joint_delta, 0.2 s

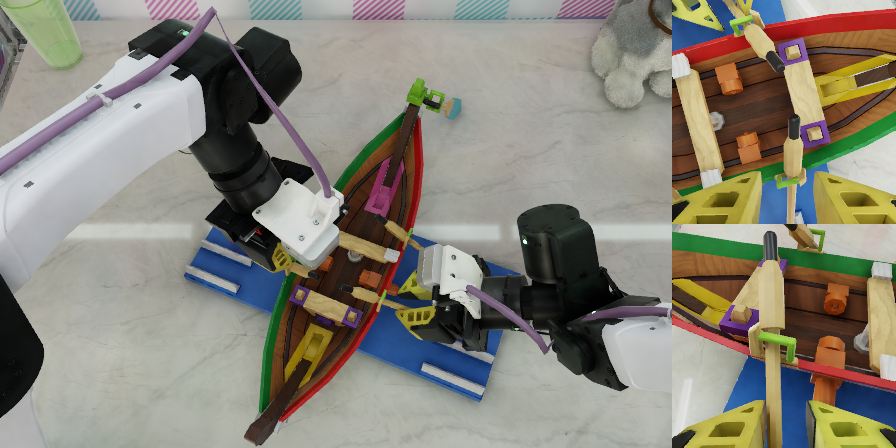R joints 24 89 25 22 -49 -36, 238 -61 77, 14 89 -44, 99 -14 4, 19. L joints -30 112 98 -79 25 99, 277 66 148, -26 -34 -90, -78 62 -1, 26. Camera 12 2 714, 46 3 -89, 1 -100 -2

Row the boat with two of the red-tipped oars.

R507479507428527470501 L500516474524519512501
